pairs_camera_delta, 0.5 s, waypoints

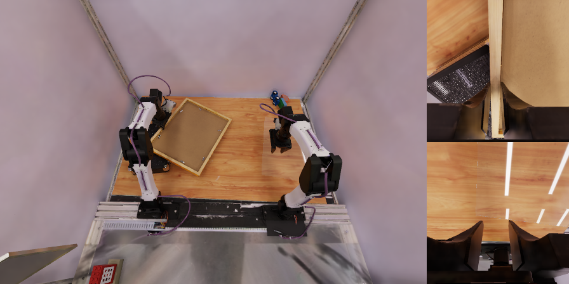R 323 41 943, 1 37 93, 100 1 -1, 42. L -295 -86 1061, 3 24 97, 89 45 -13, 14. Camera 959, -2 -51 -86

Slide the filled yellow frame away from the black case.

R: position x=+0 y=+0 z=+0 grip=+1 | L: position x=+25 y=-3 z=-41 rotation rx=+4.3 ry=-4.4 rz=+5.8 grip=-14
